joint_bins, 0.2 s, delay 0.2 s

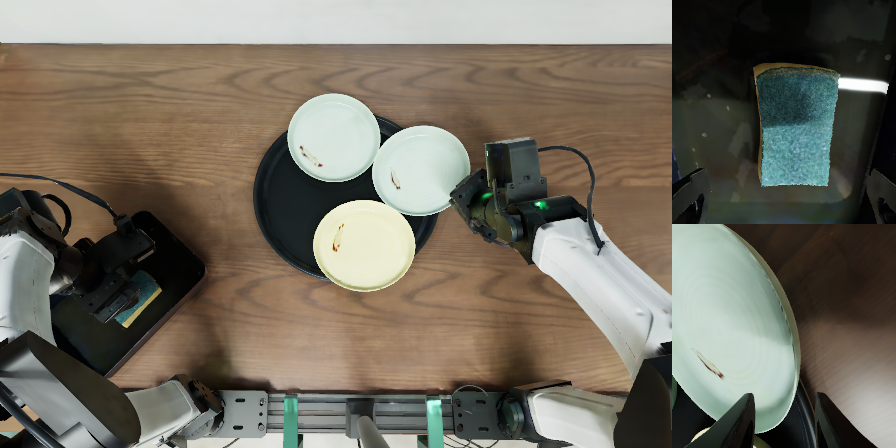R joints 10 86 49 -24 -2 59, 349 -181 93, 47 12 -88, -63 -65 -42, 29. L joints 38 87 56 -59 0 79, 195 404 87, 0 0 -100, -65 -76 0, 76. Camera 64 36 787, 33 1 -94, 1 -100 0

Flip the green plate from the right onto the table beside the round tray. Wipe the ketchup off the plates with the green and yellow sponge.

128 133 128 133 128 128 75 128 130 125 134 129 128 175
